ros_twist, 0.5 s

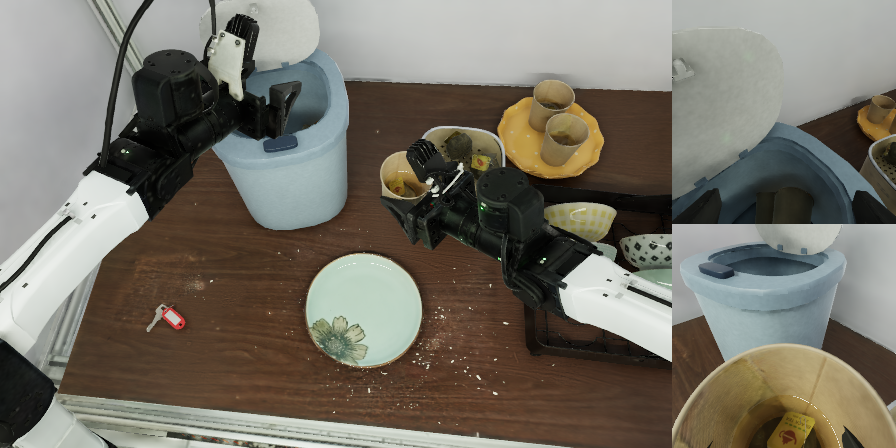R 392 -30 217, 63 72 -30, 75 -66 0, 65. L 505 156 322, 82 -49 -30, -51 -86 0, 80. Camera -2 7 862, 46 8 -89, 4 -100 -7

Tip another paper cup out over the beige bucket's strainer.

right_twist: {linear: {x: 0.056, y: -0.034, z: -0.003}, angular: {x: 0.01, y: 0.02, z: 0.25}}
right_gripper: {position: 0.062}
left_twist: {linear: {x: 0.000, y: 0.000, z: 0.000}, angular: {x: 0.00, y: 0.00, z: 0.00}}
left_gripper: {position: 0.081}
